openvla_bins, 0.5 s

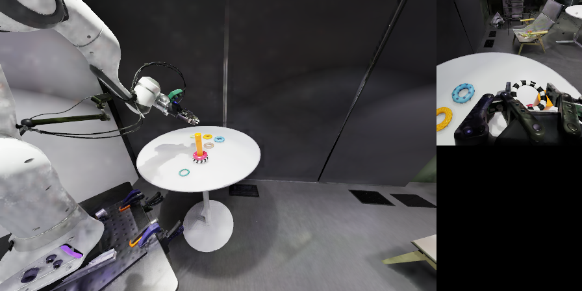R -139 -151 768, 87 46 20, -7 51 -86, 59. Camera 498, -1 -87 -49

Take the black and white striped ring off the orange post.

115 132 174 128 128 128 134
